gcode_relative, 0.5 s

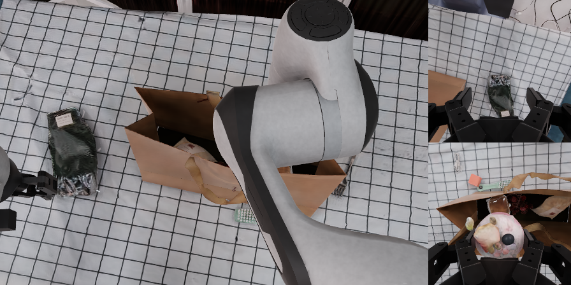R 494 -93 327, -5 -4 -100, 9 100 -4, 60. L 314 319 329, 1 0 -100, -23 97 0, 76. Camera 207 -17 1111, 30 5 -95, 17 -99 0

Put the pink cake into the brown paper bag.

T1 G91 G1 X-0.5 Y0.5 Z-54.9 A0.1 B-1.3 C-0.5 S20.6
T2 G91 G1 X1.1 Y-0.4 Z0.5 A0.1 B0.3 C0.0 S75.5
